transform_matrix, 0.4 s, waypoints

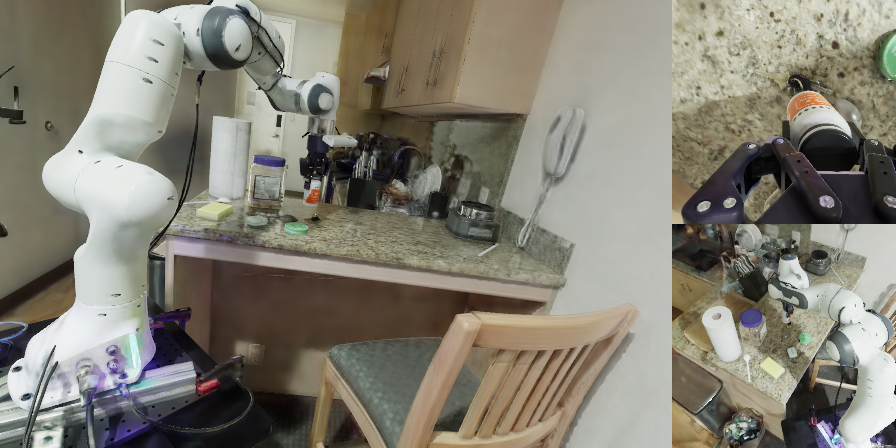R 640 147 118, 2 1 -100, -100 -10 -2, 51. Camera -200 -662 349, 74 60 -29, 66 -74 16
matrix: 0.097 -0.995 0.022 0.640 -0.995 -0.096 0.010 0.147 -0.008 -0.023 -1.000 0.118; gripper: 0.051

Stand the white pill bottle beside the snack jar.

matrix: 0.681 -0.732 -0.001 0.694 -0.732 -0.681 0.000 0.250 -0.001 0.001 -1.000 0.094; gripper: 0.010
